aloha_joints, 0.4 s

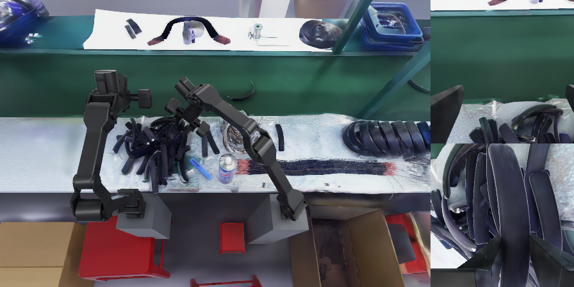R joints 48 135 134 -67 -20 78, 312 137 128, -3 48 -88, -45 -79 -42, 20. L joints 0 70 74 -43 0 0, 355 308 279, 78 1 -63, 1 -100 -1, 86. Camera -190 6 963, 46 -1 -89, 1 -100 2
[0.005, 1.219, 1.295, -0.756, 0.000, 0.006, 1.00, 0.840, 2.364, 2.340, -1.177, -0.344, 1.368, 0.24]

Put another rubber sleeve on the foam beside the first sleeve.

[0.005, 1.219, 1.295, -0.756, 0.000, 0.006, 1.00, 0.783, 2.217, 2.130, -1.168, -0.304, 1.253, 0.19]
